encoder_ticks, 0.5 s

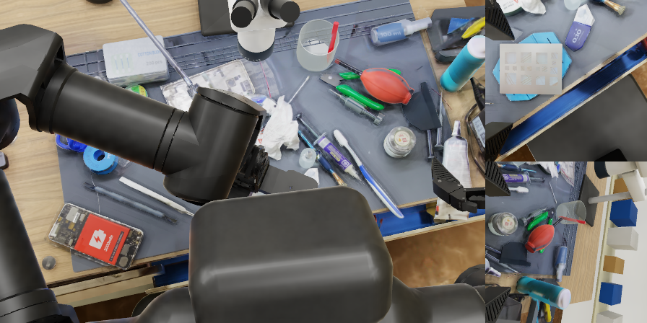R joints 68 -10 -48 -159 -33 35 28, 269 -340 153, 78 22 -58, 30 -95 3, 108. L joints 85 161 76 -133 57 79 -25, 236 17 64, 1 0 -100, -86 51 -1, 100. Camera 24 32 1050, 28 -3 -96, -12 -99 0
2817,1935,1500,236,1675,2448,2365,108,3018,3875,2916,531,2702,2948,1768,100

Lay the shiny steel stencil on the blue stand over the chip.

done
